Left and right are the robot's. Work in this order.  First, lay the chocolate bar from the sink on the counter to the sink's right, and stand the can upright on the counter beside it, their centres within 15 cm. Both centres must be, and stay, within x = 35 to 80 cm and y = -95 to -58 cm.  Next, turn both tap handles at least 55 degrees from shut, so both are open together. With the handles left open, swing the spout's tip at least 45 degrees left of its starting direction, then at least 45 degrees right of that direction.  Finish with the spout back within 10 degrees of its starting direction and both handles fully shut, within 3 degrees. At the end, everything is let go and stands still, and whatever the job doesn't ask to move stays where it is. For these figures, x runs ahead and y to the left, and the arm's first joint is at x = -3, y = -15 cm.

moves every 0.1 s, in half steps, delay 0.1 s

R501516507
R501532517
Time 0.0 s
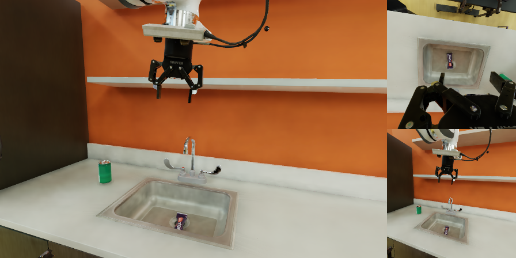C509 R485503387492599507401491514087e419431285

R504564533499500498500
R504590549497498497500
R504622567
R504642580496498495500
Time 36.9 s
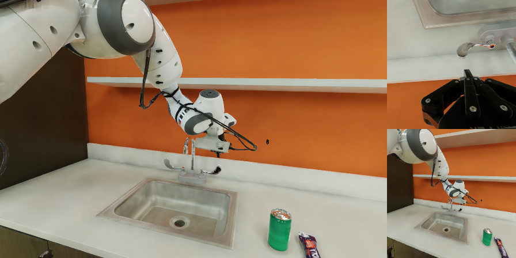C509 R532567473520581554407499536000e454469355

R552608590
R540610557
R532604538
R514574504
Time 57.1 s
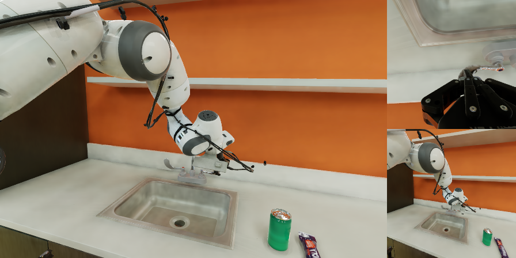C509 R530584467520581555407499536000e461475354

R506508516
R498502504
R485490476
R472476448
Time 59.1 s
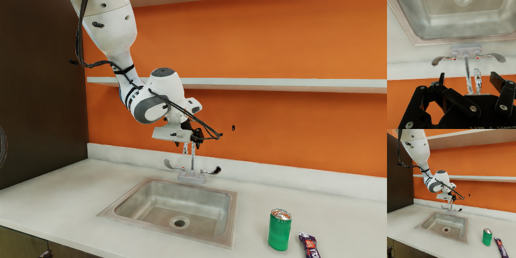C509 R496550443522580556406501535088e436439328

R497502490
R495500494
R493498498
R494498500
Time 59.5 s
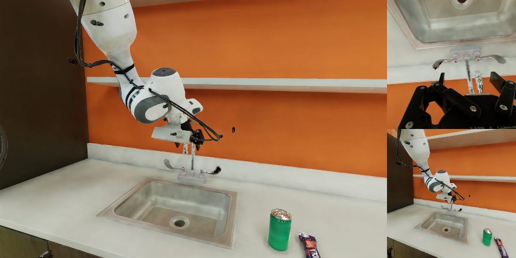C509 R495551442521581555407499537088e435439328

hold
hold
hold
hold
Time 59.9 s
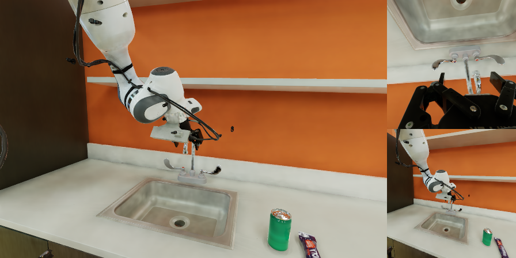C509 R495551442521581555407499537088e435438328

hold
hold
hold
hold
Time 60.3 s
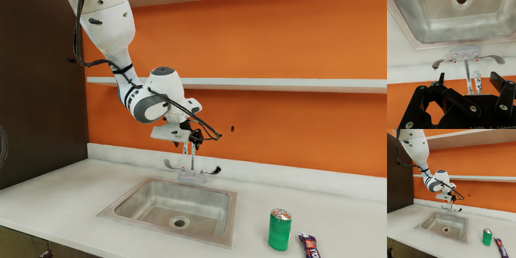C509 R495551442521581555407500537088e435438328

hold
hold
hold
hold
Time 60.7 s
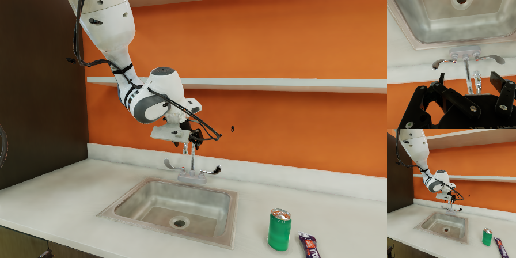C509 R495551442521581555407500537088e435438328

hold
hold
hold
hold
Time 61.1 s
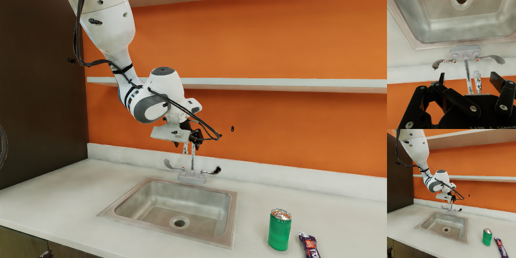C509 R495551442521581555407500537088e435438328

done
